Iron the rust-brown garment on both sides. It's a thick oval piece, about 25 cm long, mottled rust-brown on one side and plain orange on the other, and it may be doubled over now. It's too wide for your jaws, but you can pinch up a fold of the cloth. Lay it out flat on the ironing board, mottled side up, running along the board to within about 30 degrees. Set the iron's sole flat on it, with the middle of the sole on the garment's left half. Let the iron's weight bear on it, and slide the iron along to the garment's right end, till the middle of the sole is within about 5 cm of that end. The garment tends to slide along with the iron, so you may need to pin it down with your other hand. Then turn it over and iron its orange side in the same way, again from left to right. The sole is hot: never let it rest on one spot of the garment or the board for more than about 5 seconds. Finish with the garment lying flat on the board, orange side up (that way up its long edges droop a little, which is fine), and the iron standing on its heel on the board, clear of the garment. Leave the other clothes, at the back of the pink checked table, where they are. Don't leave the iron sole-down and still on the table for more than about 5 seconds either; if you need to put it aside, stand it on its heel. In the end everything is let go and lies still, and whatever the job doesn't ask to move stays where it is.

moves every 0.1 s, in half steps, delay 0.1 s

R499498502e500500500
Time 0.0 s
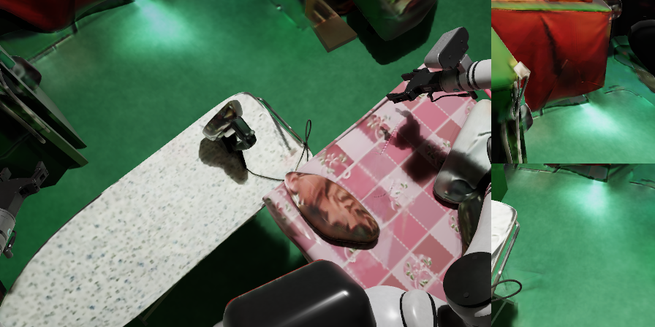C571 R594721374460584536563497578064e601637300 L389691312488557581598496517065e430673214

R501492507e500498500
R500482515502500496500e502494501
R499472523502500494500e504490502
R495464528503500493500e504488502
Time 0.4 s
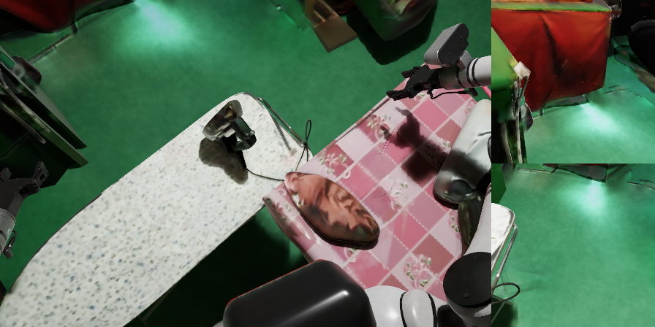C571 R593719375461584537563496578064e601636301 L389691312488557581598496517065e430673214

R491456533503500493500e507488499
R483450534506498492500e513488495
R478448532504498491500e519490491
R471448527504498491500e519488491
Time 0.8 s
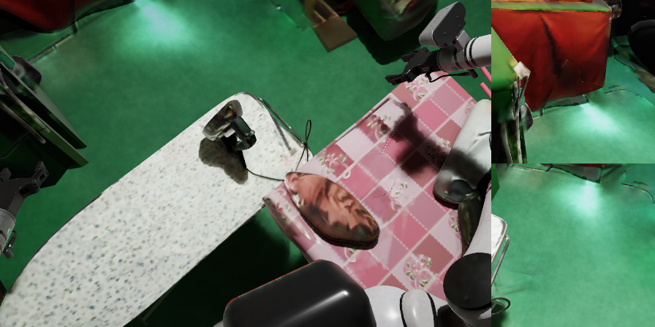C571 R590710382465586538563492578064e601633302 L389691312488557581598496517065e430673214

R465450520502498490500e516482494
R460452513502498490500e512478496
R451456503500496489500e510476498
R447464493498496490500e510474498
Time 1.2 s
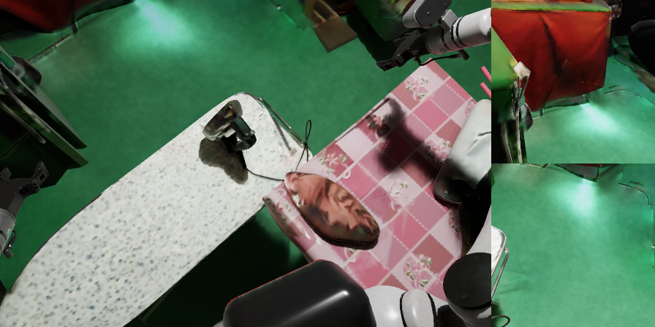C571 R582701385470587538562488578064e603629301 L389691312488557581598496517065e430673214

R446476479496498490500e507472499
R442484467496498490500e510472496
R446494453493496491500e509472495
R452506439489498489500e506472496
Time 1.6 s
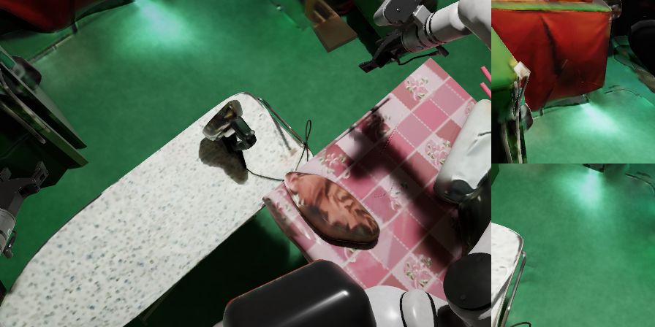C571 R569697378476591533560487579064e605623301 L389691312488557581598496517065e430673214

R457514428488500488500e505472498
R466522416486500488500e506472496
R479530406484502487500e506472496
R489534398484504487500e507472494
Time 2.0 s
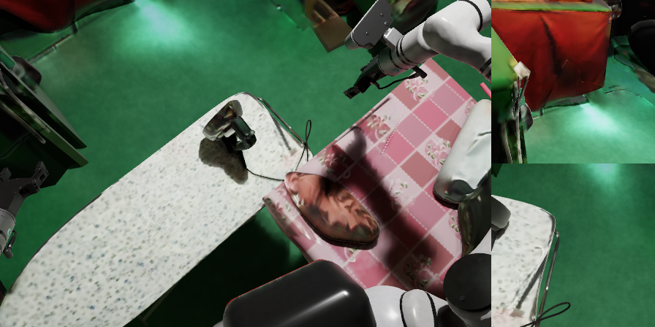C571 R562702363483596524561491579064e606619300 L389691312488557581598496517065e430673214

R497534393481504488500e507472494
R507532390481506488500e505474493
R515530387482508486500e505474493
R521528387482508486500e505476493
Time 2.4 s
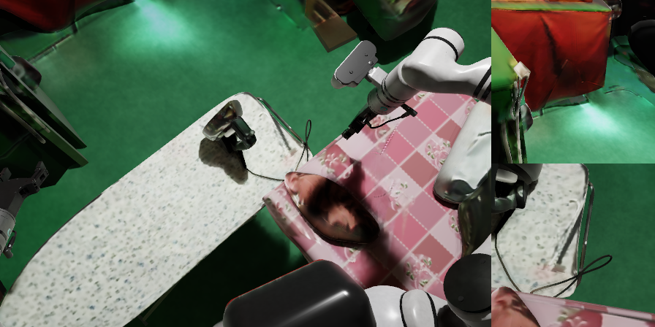C571 R561709340493599511564496577064e607614299 L389691312488557581598496517065e430673214

R528524392484508487500e503478493
R530518398484508487500e503480493
R531512407486508488500e502482494
R530508417488508488500e502484494
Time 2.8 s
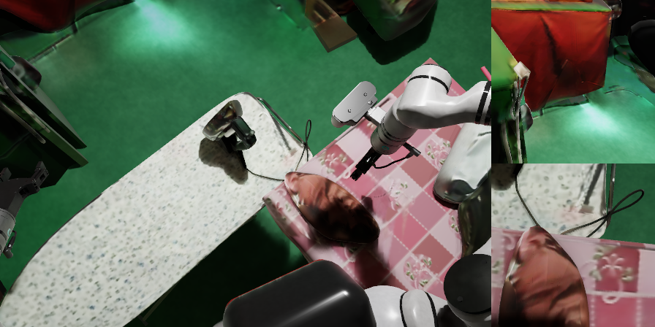C571 R567714317503600499569499572064e608610298 L389691312488557581598496517065e430673214

R528506427489506491500e502488494
R521504444490506492500e502490496
R517502459493504495500e502492496
R510500476e502494496
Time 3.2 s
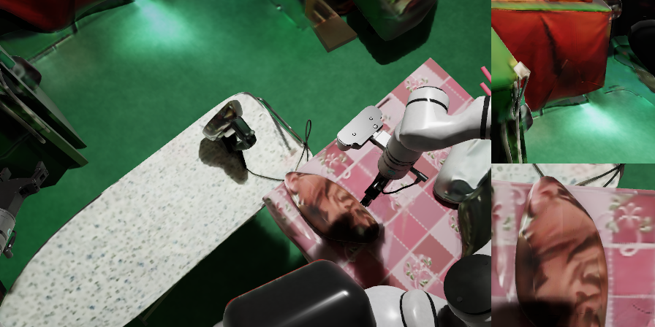C571 R572715304509599491572500569064e608608297 L389691312488557581598496517065e430673214

R506500492e501498498
hold
hold
hold
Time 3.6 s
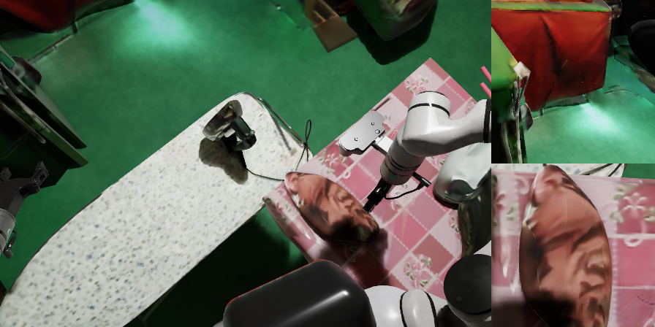C571 R572715301509599490572500569064e608607297 L389691312488557581598496517065e430673214

hold
R492508499496500494491
R484516496493500491491
R474522494490498492494
R477522493490496492500
R477522493489496491500
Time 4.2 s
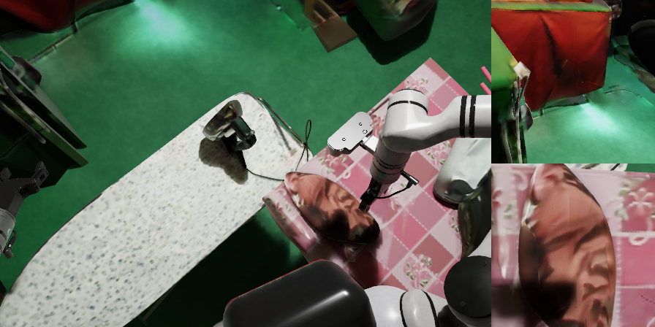C571 R570718301515598486572499569057e602612302 L389691312488557581598496517065e430673214

R478520491490498494500
R478520491490498494491
R478520491489498491491
R475522492489498491493
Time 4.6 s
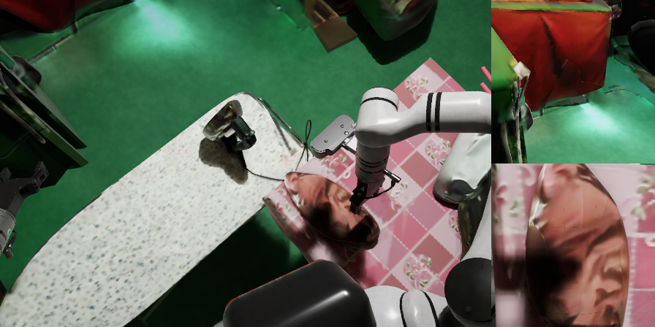C571 R567723300521596479572500570052e594618306 L389691312488557581598496517065e430673214

R476522490490496492500
R479520489490496492500
R479518489490498492500
R482520492492498492495
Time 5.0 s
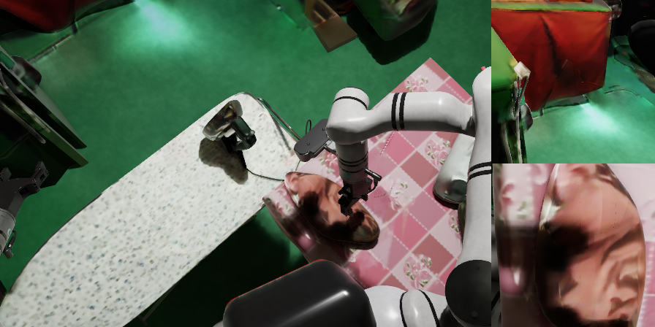C571 R562727300527593474571499571048e585625309 L389691312488557581598496517065e430673214

R486522492493498495495
R488522493493498495500
R490520494493498495500
R488518493495498496500
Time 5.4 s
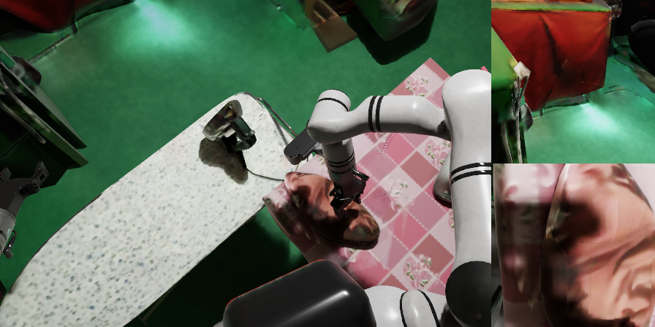C571 R560731299531590470570500571043e578630310 L389691312488557581598496517065e430673214

R492516492495500496500
R493514495
R493512495497500497500
R493508495e491522496
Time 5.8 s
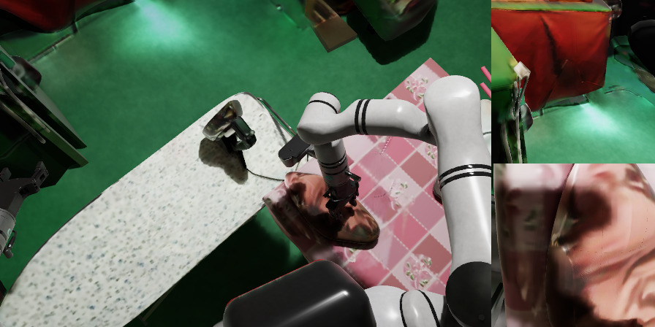C571 R559734298533589468570500571043e574634310 L389691312488557581598496517065e430673214

R495508496e497520497
R500510496
R501510498
R501510498
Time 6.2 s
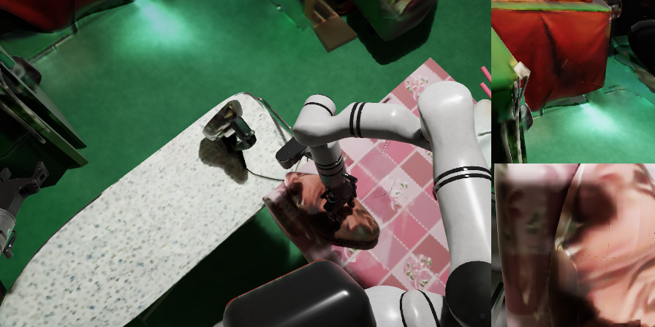C571 R558736298534589468570500572043e573636309 L389691312488557581598496517065e430673214

R501510498
R499512497
R498512499
R499512497
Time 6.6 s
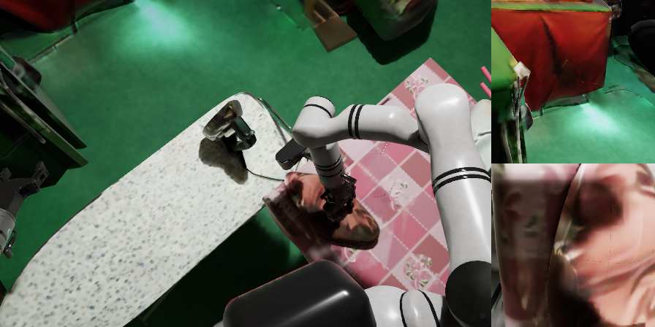C571 R558738298533589468570500572043e573638309 L389691312488557581598496517065e430673214

R501510498
R501510498
R501510498
R499508497
